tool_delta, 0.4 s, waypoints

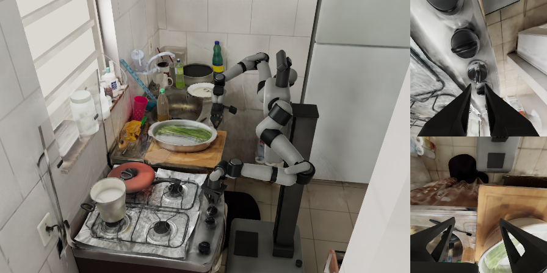R 68 1107 1765, -1 100 1, -13 1 -99, 89. L 35 1162 1174, -6 99 -13, 90 -1 -44, 25. Camera 1203, 0 56 83, 100 0 0

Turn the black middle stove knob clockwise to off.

R502500501500500500500 L505500537500500500501
